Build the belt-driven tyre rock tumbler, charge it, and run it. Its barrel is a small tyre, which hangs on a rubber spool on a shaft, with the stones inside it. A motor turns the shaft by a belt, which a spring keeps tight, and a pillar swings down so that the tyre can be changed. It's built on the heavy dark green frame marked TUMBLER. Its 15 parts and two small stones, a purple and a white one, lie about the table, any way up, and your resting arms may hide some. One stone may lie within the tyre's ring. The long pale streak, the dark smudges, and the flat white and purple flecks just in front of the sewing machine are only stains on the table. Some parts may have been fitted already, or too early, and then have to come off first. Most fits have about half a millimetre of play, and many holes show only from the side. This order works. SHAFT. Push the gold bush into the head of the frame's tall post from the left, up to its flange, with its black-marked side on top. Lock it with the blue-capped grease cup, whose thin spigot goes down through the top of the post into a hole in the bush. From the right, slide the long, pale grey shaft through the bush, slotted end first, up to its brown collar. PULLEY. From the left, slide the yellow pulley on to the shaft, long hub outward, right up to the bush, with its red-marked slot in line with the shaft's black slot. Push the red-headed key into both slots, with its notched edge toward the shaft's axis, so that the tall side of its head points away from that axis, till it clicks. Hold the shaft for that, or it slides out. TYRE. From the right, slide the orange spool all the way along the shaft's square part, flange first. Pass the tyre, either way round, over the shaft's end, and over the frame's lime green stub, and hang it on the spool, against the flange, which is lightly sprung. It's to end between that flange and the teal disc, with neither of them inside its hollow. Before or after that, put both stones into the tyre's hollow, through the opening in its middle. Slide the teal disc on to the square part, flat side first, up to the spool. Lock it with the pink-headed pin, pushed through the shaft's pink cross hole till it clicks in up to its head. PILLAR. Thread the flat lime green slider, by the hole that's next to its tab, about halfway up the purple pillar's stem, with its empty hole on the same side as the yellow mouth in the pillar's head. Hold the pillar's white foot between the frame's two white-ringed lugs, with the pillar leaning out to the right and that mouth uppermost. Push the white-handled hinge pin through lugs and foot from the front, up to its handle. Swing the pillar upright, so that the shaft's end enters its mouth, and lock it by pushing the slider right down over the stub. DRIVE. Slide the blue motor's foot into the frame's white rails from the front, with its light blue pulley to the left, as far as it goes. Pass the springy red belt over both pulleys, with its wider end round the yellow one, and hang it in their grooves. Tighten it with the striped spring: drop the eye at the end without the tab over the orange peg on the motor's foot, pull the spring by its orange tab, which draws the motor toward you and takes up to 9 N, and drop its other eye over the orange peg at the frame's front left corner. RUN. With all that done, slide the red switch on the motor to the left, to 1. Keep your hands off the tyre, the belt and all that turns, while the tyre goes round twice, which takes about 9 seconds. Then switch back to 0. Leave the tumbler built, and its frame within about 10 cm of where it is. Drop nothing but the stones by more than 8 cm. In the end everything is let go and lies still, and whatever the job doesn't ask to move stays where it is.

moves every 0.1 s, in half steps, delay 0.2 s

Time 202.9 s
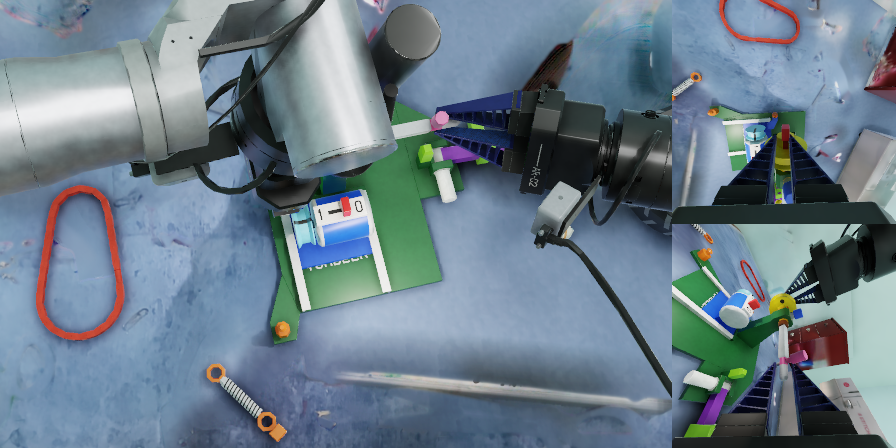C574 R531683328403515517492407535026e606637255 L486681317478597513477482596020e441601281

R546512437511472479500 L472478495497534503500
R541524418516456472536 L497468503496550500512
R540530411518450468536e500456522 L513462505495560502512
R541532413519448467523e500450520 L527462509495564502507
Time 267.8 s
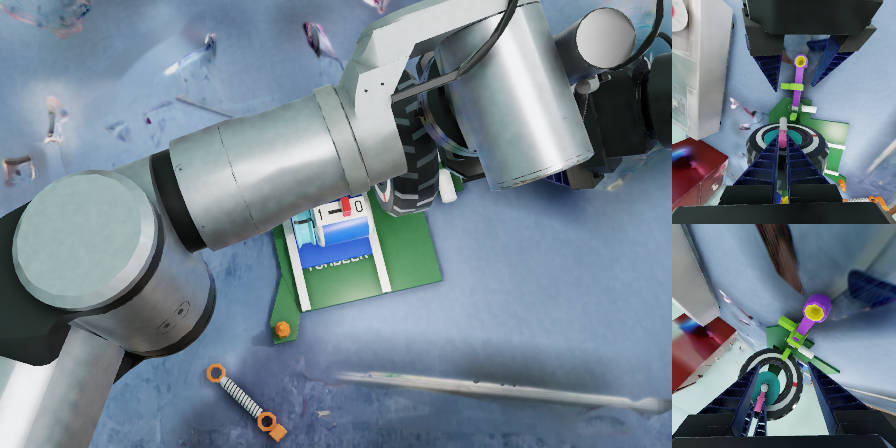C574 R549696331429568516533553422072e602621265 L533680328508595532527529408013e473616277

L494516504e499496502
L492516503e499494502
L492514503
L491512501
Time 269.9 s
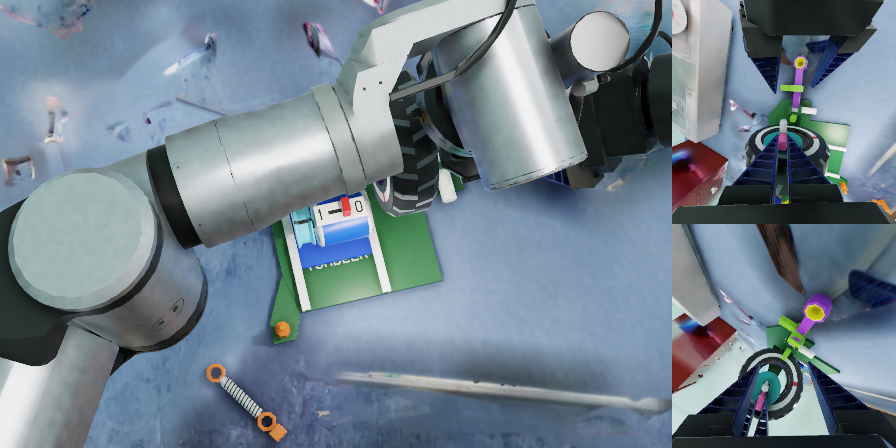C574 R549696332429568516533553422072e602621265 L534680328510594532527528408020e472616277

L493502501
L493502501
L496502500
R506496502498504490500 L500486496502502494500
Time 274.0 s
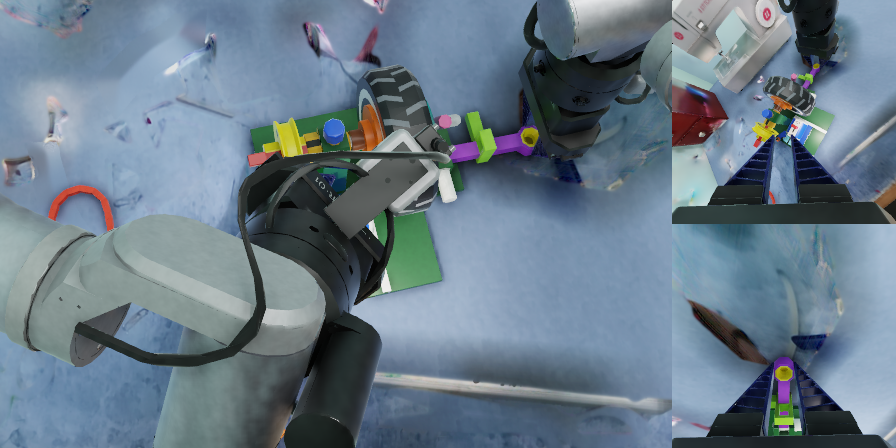C574 R564713336506600500525499403030e575611280 L507661305526575561566532432025e430610280

R474424495499500508500e524462489
R458424491498500510500e519464491
R446430488498500510500
R435440483498498510500
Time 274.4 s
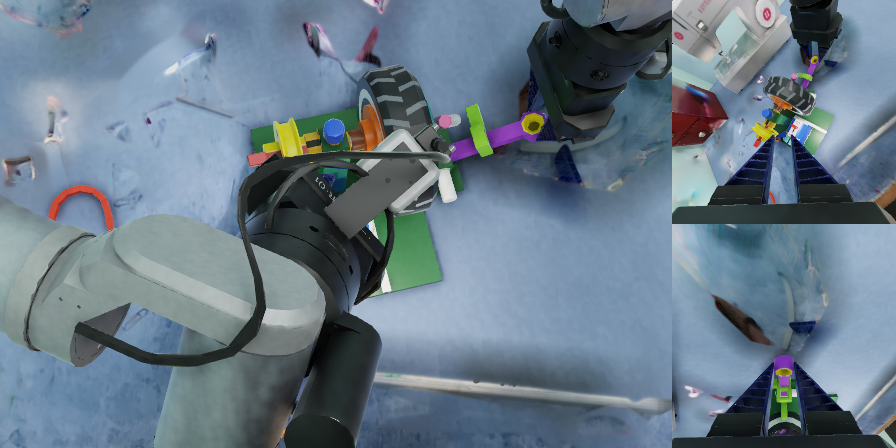C574 R560698335501600499524499403030e578604279 L507661305526575561566532432025e430610280

R427448482498498510500
R425462481498498510500
R425472481498498510500
R439486485497498507500
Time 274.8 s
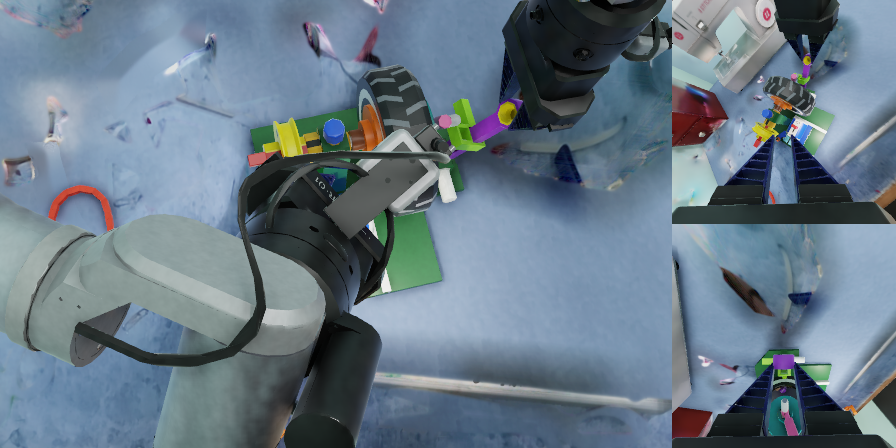C574 R547688332495600498524499403030e577598278 L507661305526575561566532432025e430610280

R451494488498498506500
R467498490e499508502
R473500491e502508501
R475502492500498504500
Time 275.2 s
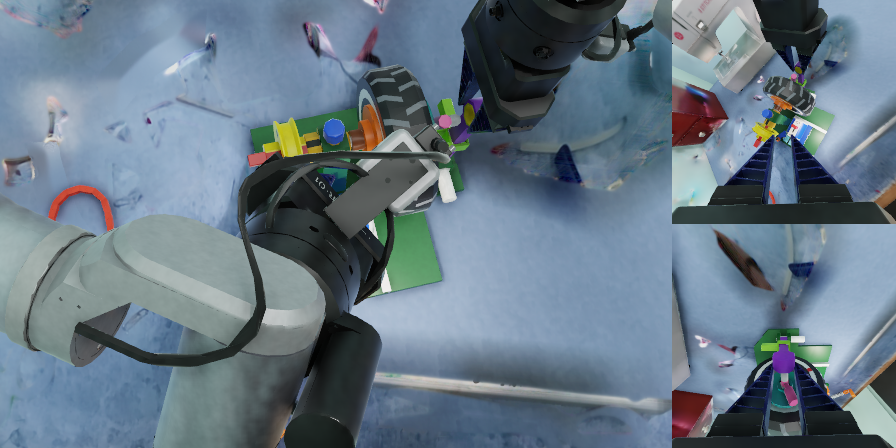C574 R538685330492600497524499403030e576597278 L507661305526575561566532432025e430610280

R479504493
R479504493
R476504494
R483504495
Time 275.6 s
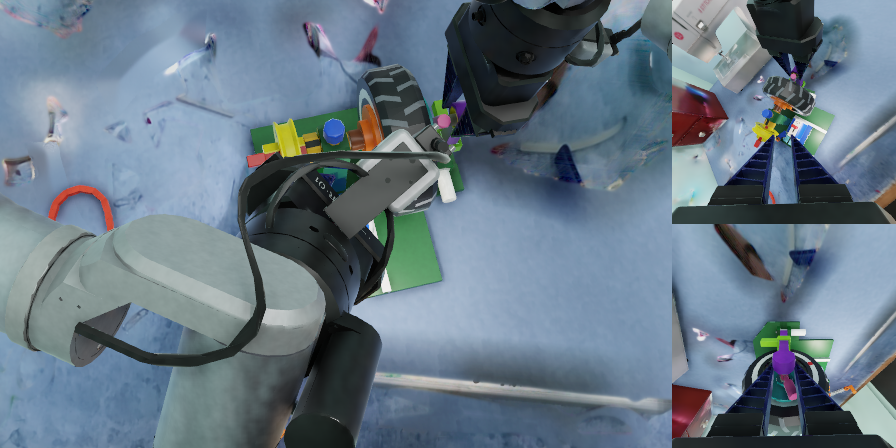C574 R534685330490599497524499403030e575598278 L507661305526575561566532432025e430610280

R493504497
R494502498
R494502498
R494502498
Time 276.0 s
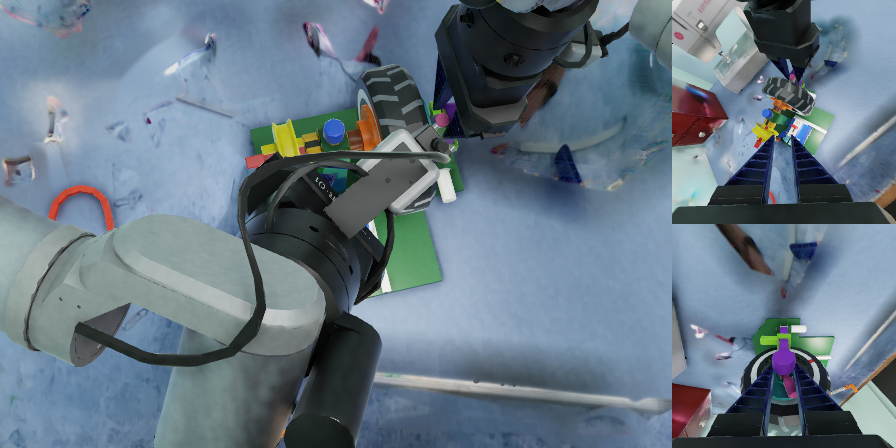C574 R533685329491600497524499403030e575598279 L507661305526575561566532432025e430610280

R494502498
R494502498
R494502498
R494502498
R494502498
R494502498
R494502498
R494502498
R494502498499500502516
R494502498499500502516
R499502497499500502511
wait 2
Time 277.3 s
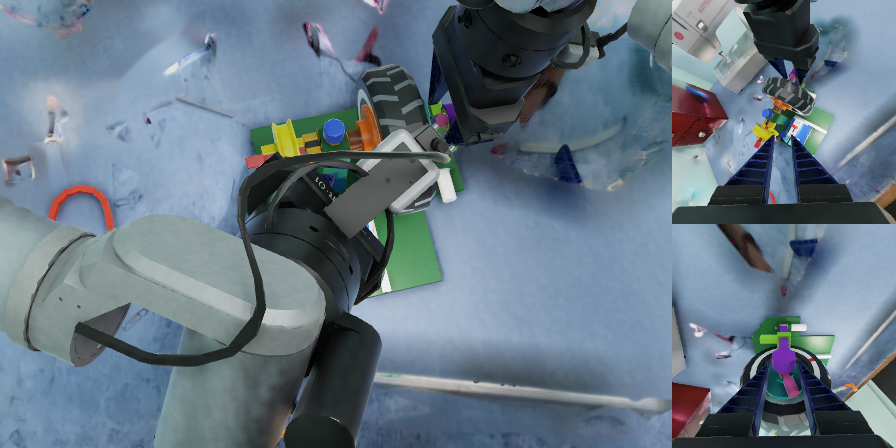C574 R532686329490599497525499403045e575598279 L507661305526575561566532432025e430610280

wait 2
R520500504
R542500509
R541508517501502513530
R525514524503504529530
R517516522503506529518
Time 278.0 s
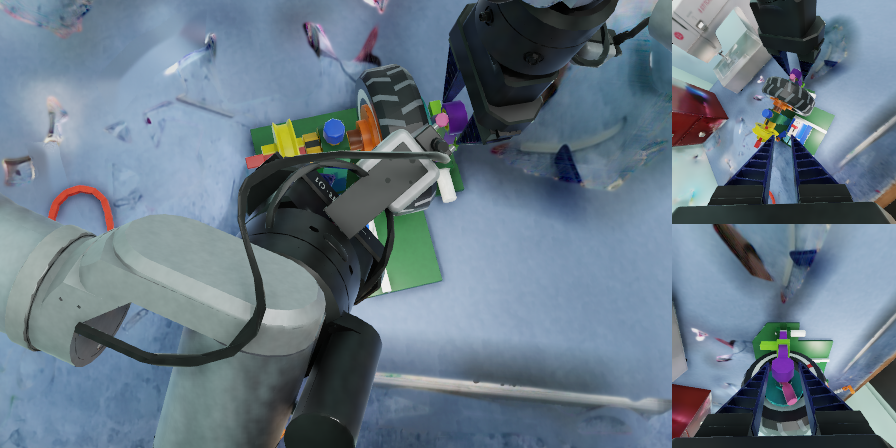C574 R537686330485599497526501403057e578600278 L507661305526575561566532432025e430610280

R507514518502506525500
R501508509501502513500
R505504504
hold
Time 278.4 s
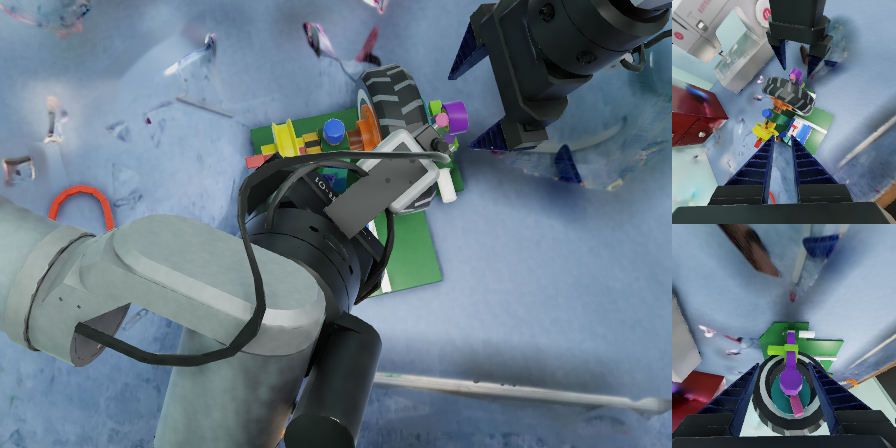C574 R539689334469595499523506403074e584605276 L507661305526575561566532432025e430610280

hold
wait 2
R494516499
R485532500
R483542499499502497500
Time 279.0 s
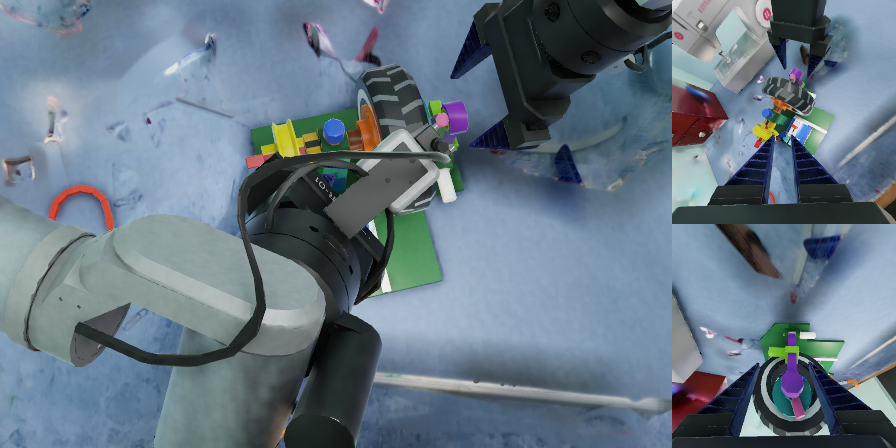C574 R539690334468595499523506403074e583606277 L507661305526575561566532432025e430610280

R487542501
R492536499
R494528498
R500516500499500497494
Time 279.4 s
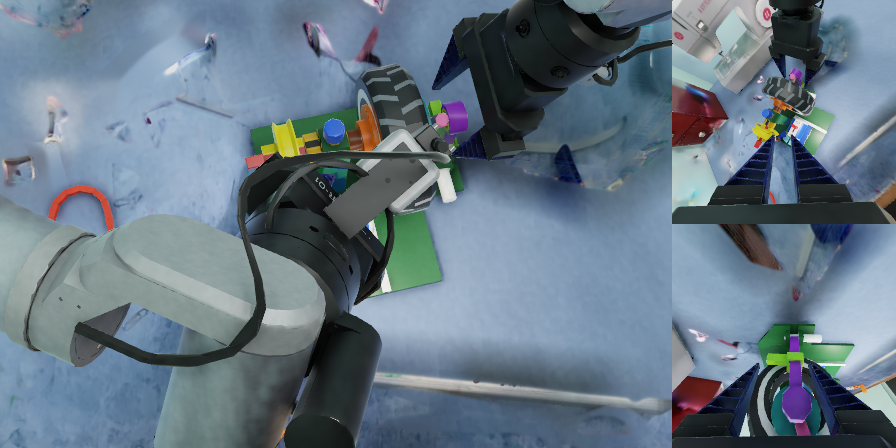C574 R535697334469595499522506403074e581610278 L507661305526575561566532432025e430610280

R502506501498500499494
R504502502500500500488
R502502501500500500488
R500500500500500500488
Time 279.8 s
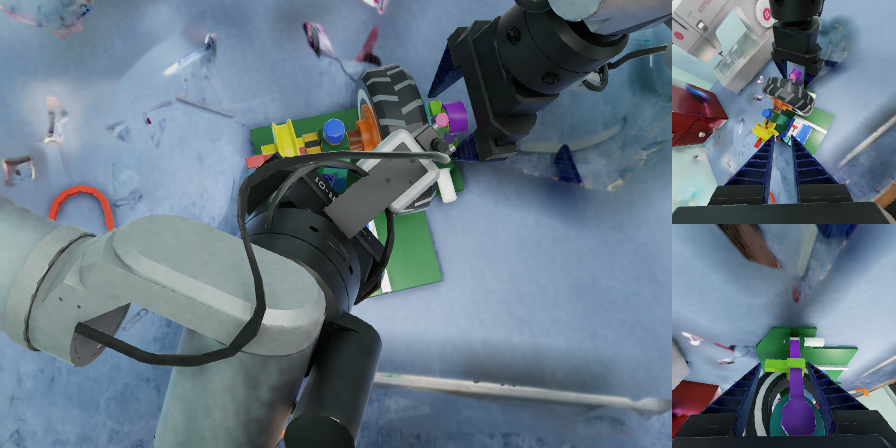C574 R535699334469595498522505403066e580611279 L507661305526575561566532432025e430610280

R500500500500500500488
R500500500500500500488
R500500500500500500494
R500500500500500500494
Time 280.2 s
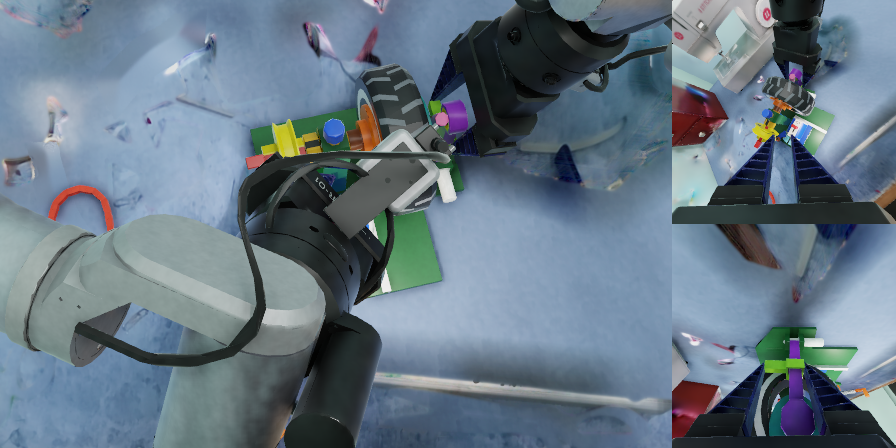C574 R535699334469595498522505403057e580611279 L507661305526575561566532432025e430610280

R500508500502500501494
R500514500501500503504
R501516498
R500516500
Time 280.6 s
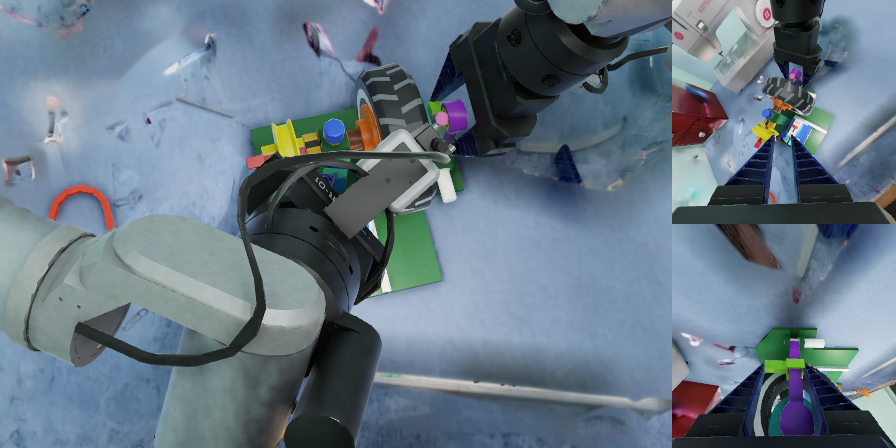C574 R535701334469595498522506403057e580612278 L507661305526575561566532432025e430610280

R500522500
R502528501
R502526501
R502520501
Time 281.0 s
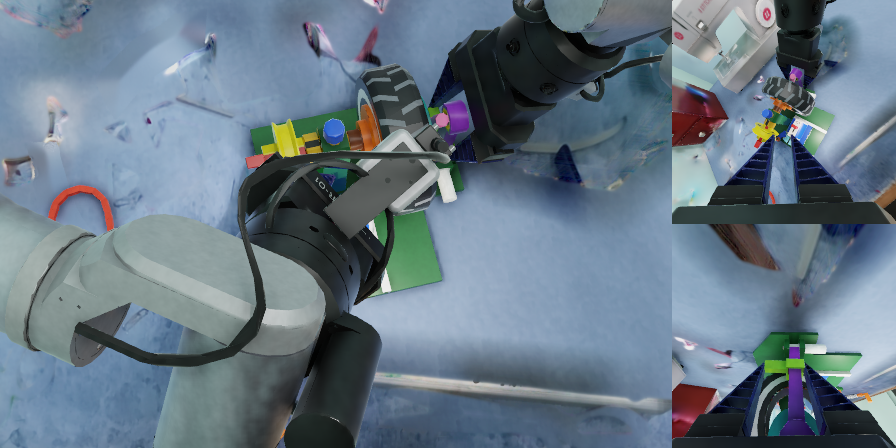C574 R535705333468595498522506403057e580614279 L507661305526575561566532432025e430610280

R499518502
R499516502
R500512500
R500512500
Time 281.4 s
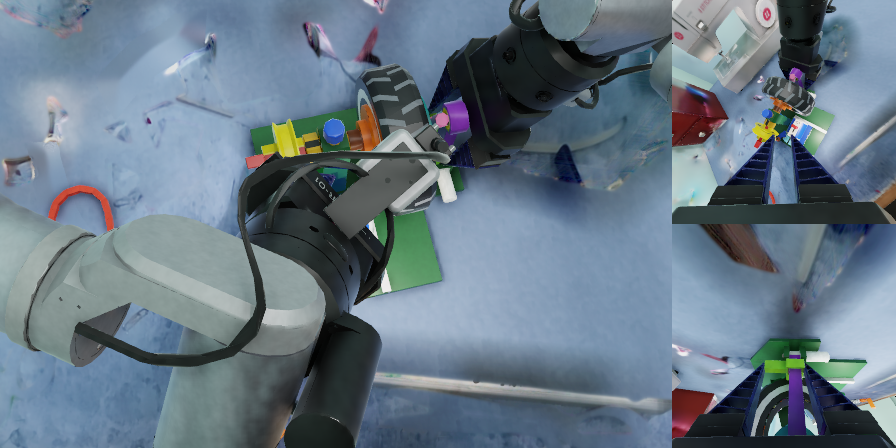C574 R535707333468595498522505403057e579616279 L507661305526575561566532432025e430610280

R499512502
R499512502
R500512500
R500512500
R500512500
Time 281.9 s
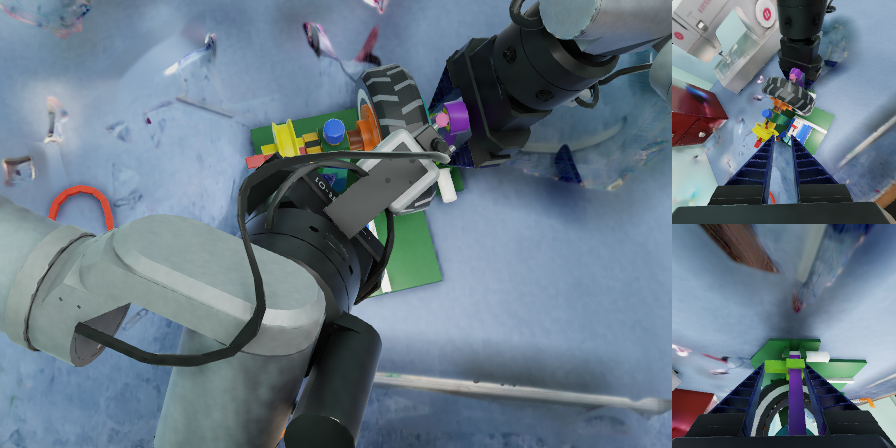C574 R535707334468595498522505403057e579617279 L507661305526575561566532432025e430610280

R499512502
R499512502
R500512500
R500512500
R500512500
R499512502
R499512502 L503502499e500504500
R500512500 L510502498499504497500e500514500
R500512500 L521502492498508495500e499532502
R500512500 L529502488496510490500e498548499
R499512502 L534500486495512485500e497564497
R499512502 L535498489494512482500e497576492
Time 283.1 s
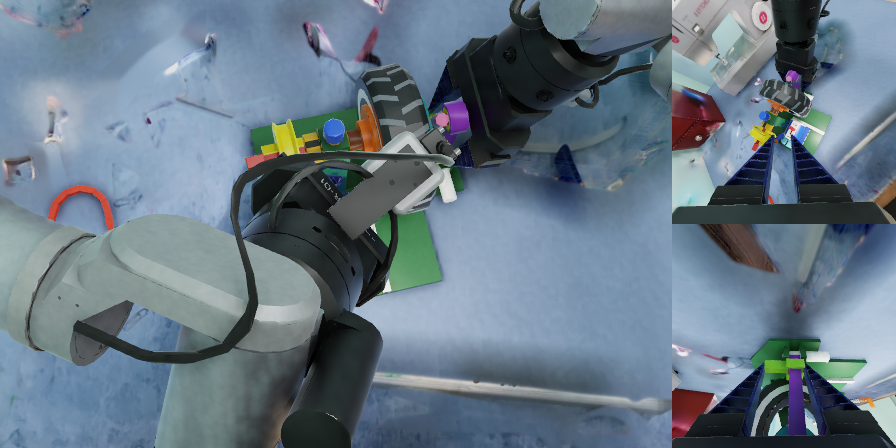C574 R535707333468595498522505403057e579617279 L510662304531575559564529429025e429616280

R500512500 L532494492495510481500e497586486
R500512500 L523490501495506476500e495596476
R500512500 L511490509496500474500e493602466
R500512500 L492492523496494474500e494606454
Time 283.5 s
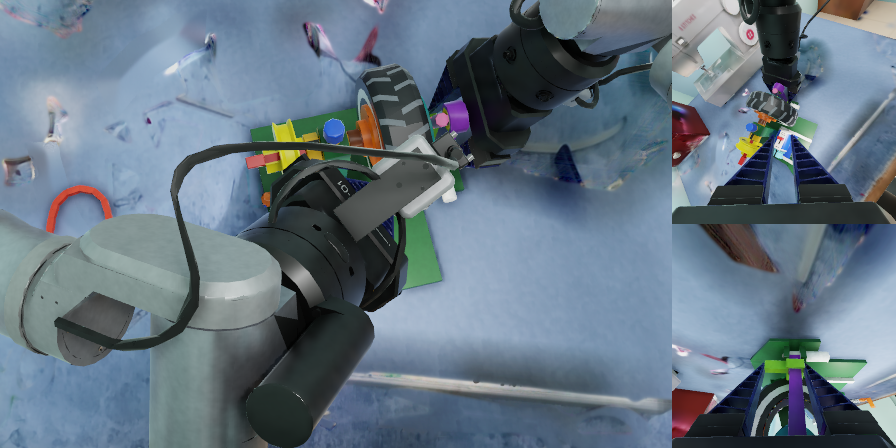C574 R535707334468595498522505403057e579617279 L517660303545571554562519424025e428633277

R500512500 L473498534496488474500e494608443
R500512500 L448508545495480476500e493606430
R499512502 L422522550495474481500e495600420
R499512502 L396538549493468486500e497592410
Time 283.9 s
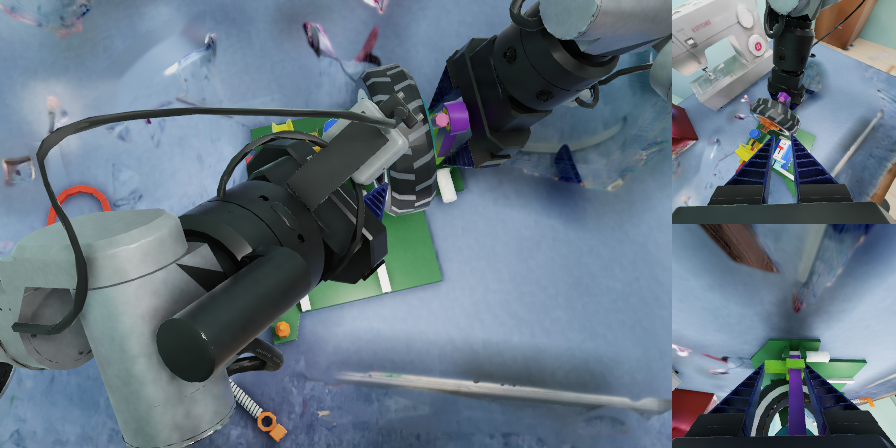C574 R535707333468595498522505403057e579617279 L511660310552564557570506429025e427654265

R500512500 L373558544491462492500e500584402
R500512500 L354574531487458495500e503572395
R500512500 L340588513485458500500e505562391
R500512500 L334596492482458506500e507550392
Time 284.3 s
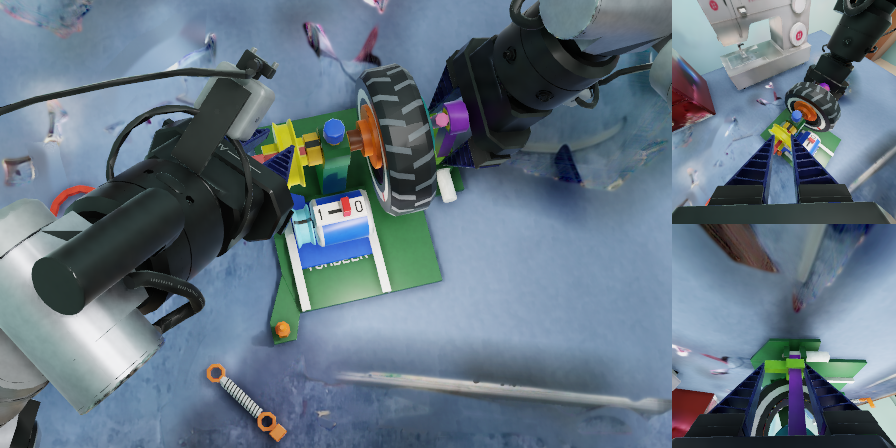C574 R535707334468595498522505403057e579617279 L486670319540564566586498449025e427671246

R499512502 L335598469481460509500e509538397
R499512502 L343596451480462511500e509528402
R500512500 L356588439480466511500e512518411
R500512500 L376574434480472511500e512512425
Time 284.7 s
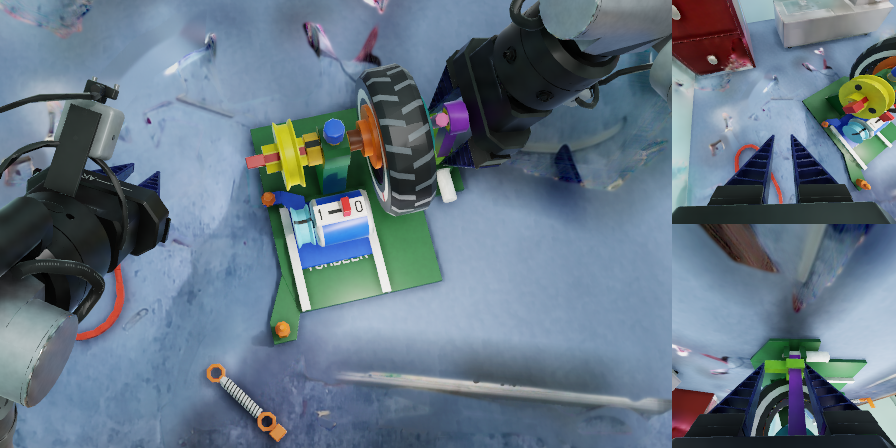C574 R535707334468595498522505403057e579617279 L452690314517574565597500475025e428679226

R500512500 L398558437483478510500e510506441
R500512500 L428542450488484508500e508504456
R500512500 L459526468492490503500e507502473
R500512500 L486508487e504500491
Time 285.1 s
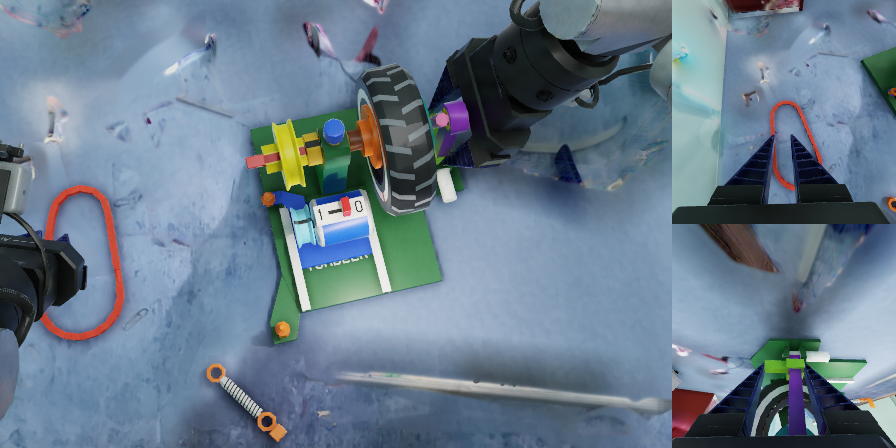C574 R535707334468595498522505403057e579617279 L430703302501582557599506491025e430681214

R499512502
R500512500
R500512500
R500512500
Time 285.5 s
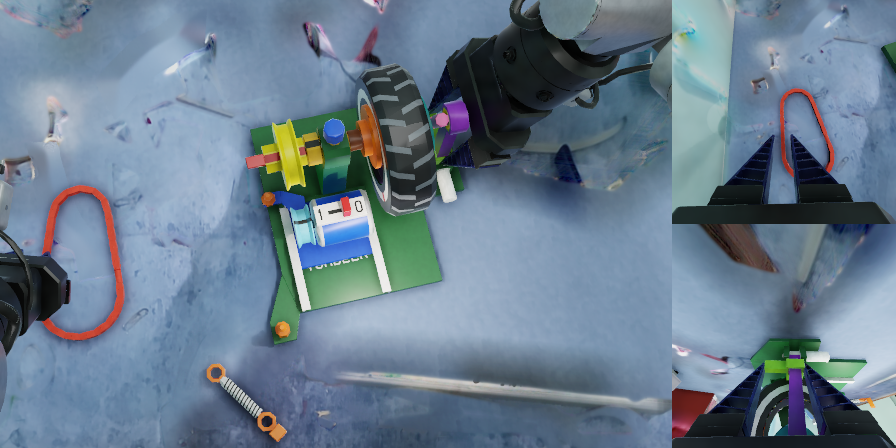C574 R535707334468595498522505403057e579617279 L429704301500583556600506492025e431681211

R500512500
R500512500
R499512502
R500512500
R500512500
R500512500
R500512500
R499512502
R500512500
R502506501501500498518 L498520510500498500500
R502502501500500500518 L496538520500496500500
R502502496500500500512 L497548518e471492492
R502504494 L498546519e457488495
R511482500 L496534509
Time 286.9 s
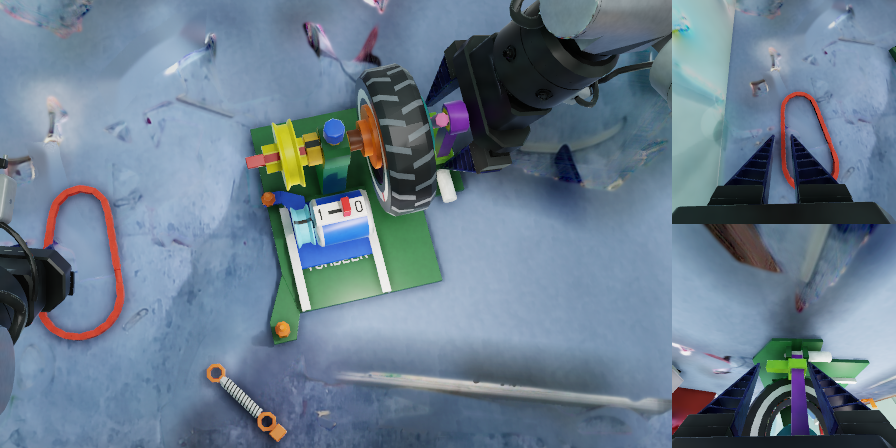C574 R535707334468595498522506403073e579616279 L428709304499582557600505495025e430681211

R520464500 L501522503
R523446501 L499514502e470490498
R522442500 L497514503e463488500
R517450501 L497514501
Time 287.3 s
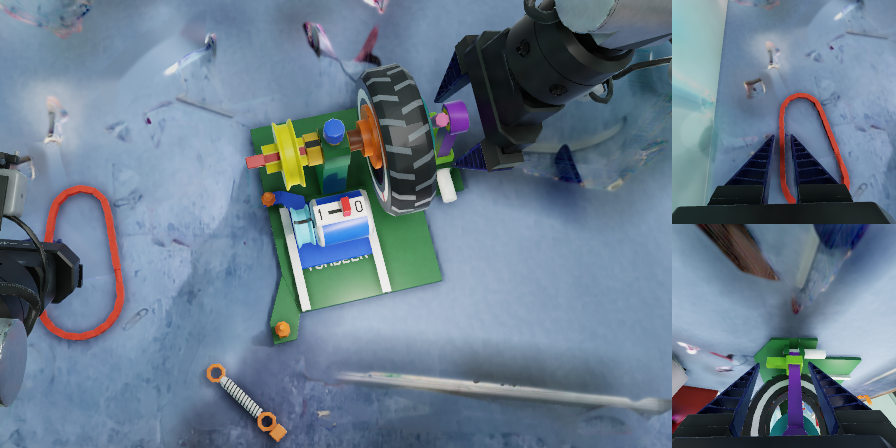C574 R538702334468595498522506403074e582613278 L428713306499582557600505494025e425680210

R513464501 L499516502
R505482498 L498510499497500501475
R500492500 L497508497497500501475e487496499
L497508497497500501487e488496497
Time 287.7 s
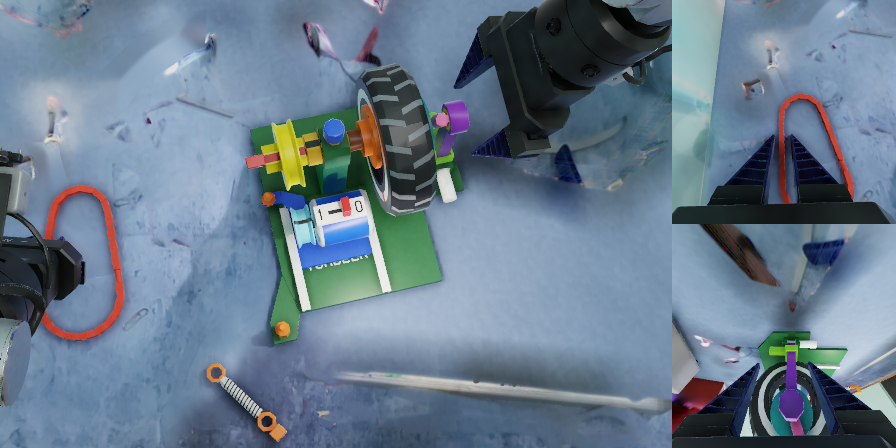C574 R541694334468595499521506403074e584609277 L428715307499582557600505494014e422679210

L497506497497500501495
L498506495497498501495
L498506495498500499495
L500506496
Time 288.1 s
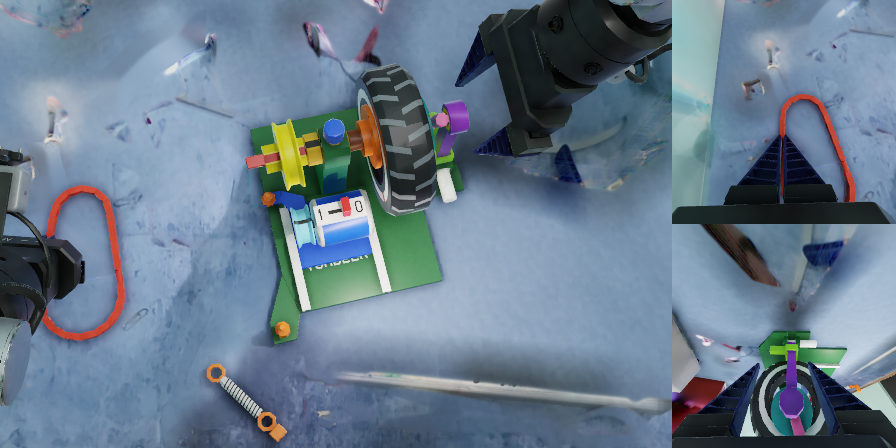C574 R541694334468595499522506403074e584609277 L428715307499583556600506494006e421678210

L500506496
L500506496
L500506496
L500506496
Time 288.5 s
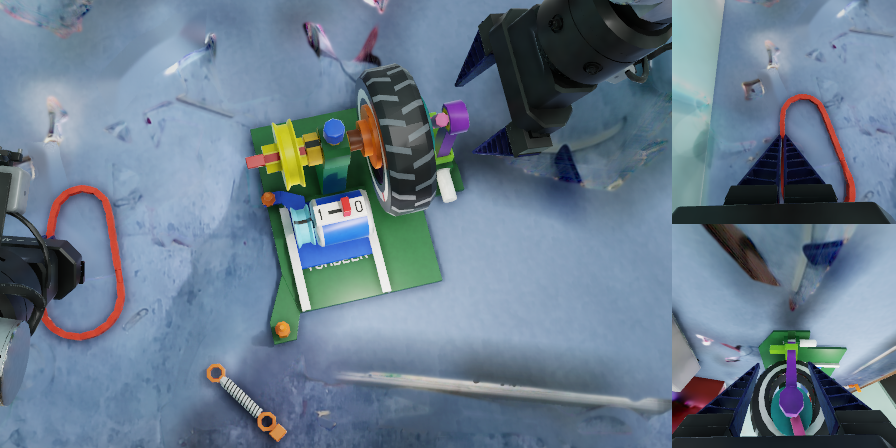C574 R541694334468595499522506403074e584609277 L428715307499583556600505494006e421679210

L500506496
L500506496
L500506496
L500506496
L500506496
L500506496
L500506496
L500506496
L512494497499494491495
L526480496500490478495
L548472494497480466495
L553466499496472464495e507502520
L562472502497472462495e501500518
L556480500496472464495
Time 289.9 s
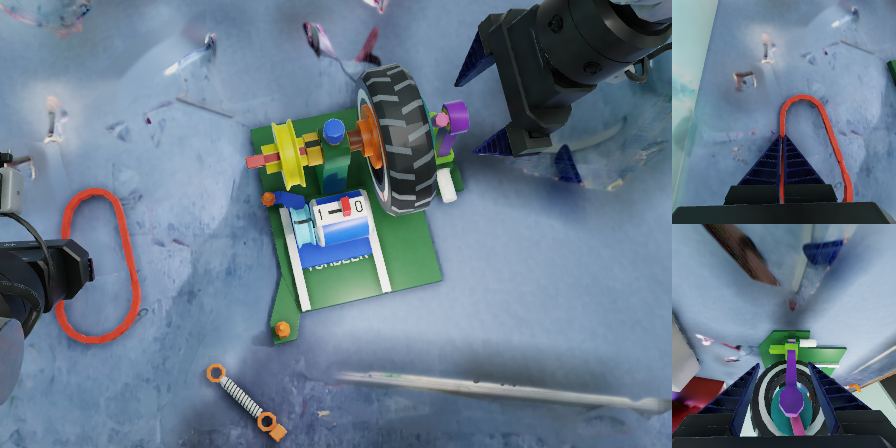C574 R541694334468595499522506403074e584609277 L437712305509584554598483509006e425680212

L559482499492470462495
L554480501492468462495e515504511
L550480506492468462495e503500508
L547484502491472464495
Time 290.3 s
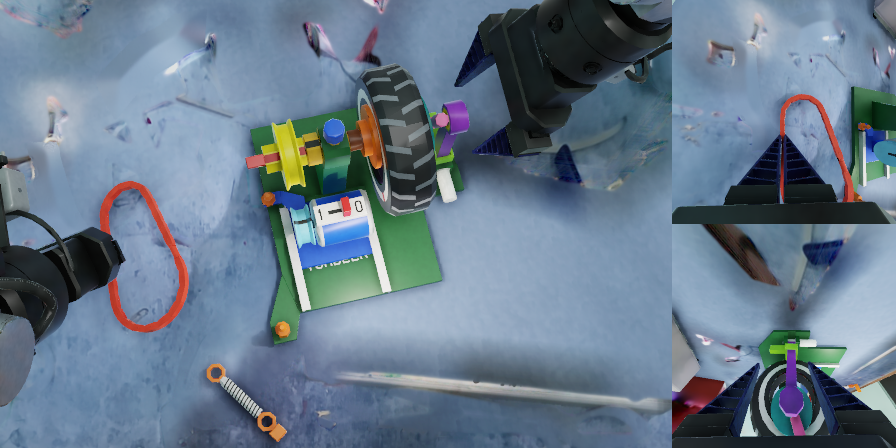C574 R541694334468595499522506403074e584609277 L448709304521583552585459533006e429681214

L546482504490470463495
L542480505488468462495e515502506
L539478506487468464495e501500507
L535482504486470466495
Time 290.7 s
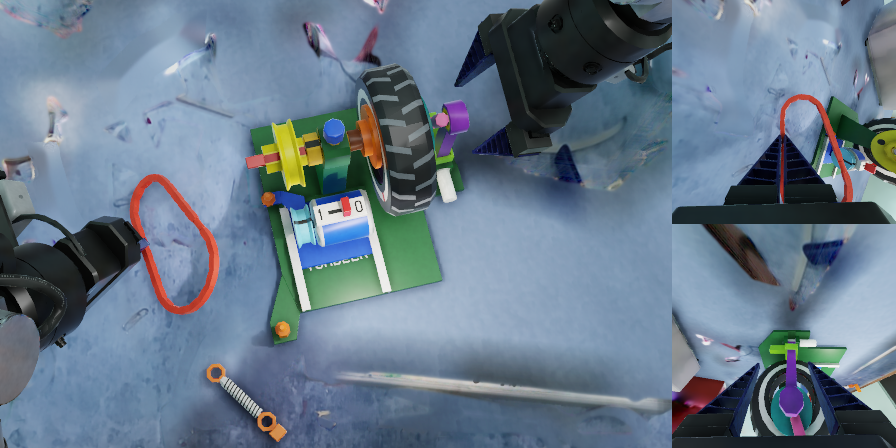C574 R541694334468595499522506403074e584609277 L458706304532581550561442554006e434682216

L540480504484472465495
L535478504483470464495e507500509
L533476505483470464495e494498508
L529482504479472467495
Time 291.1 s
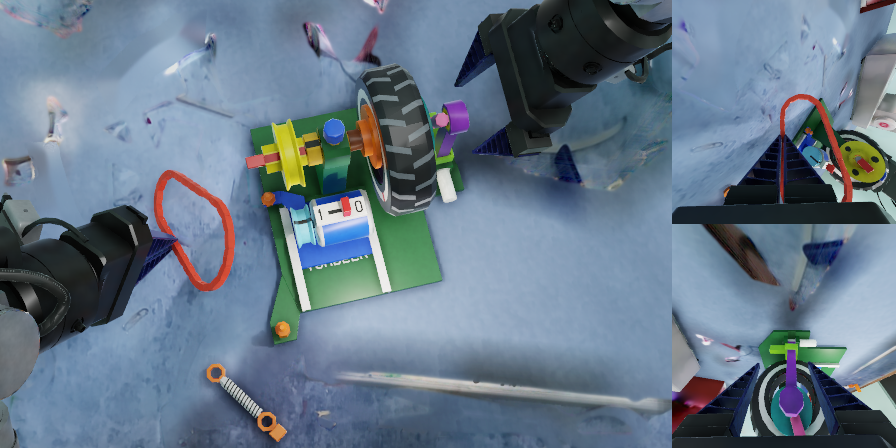C574 R541694334468595499522506403074e584609277 L466703304541578548531439573006e437682218

L531482504477474466495
L531480504478474465495e504500510
L527480503475474466495e490498509
L523484501472476469495
